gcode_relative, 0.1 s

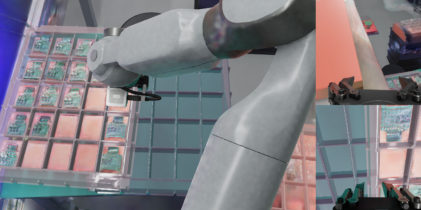R 517 -106 83, 39 -4 -92, 10 100 0, 37. L 416 321 545, 77 -25 -59, -29 -96 2, 89. Camera 7 -195 902, 48 3 -87, 0 -100 -3

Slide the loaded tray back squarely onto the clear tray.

T1 G91 G1 X-0.2 Y-0.2 Z-1.9 A0.0 B0.0 C0.0 S37.7
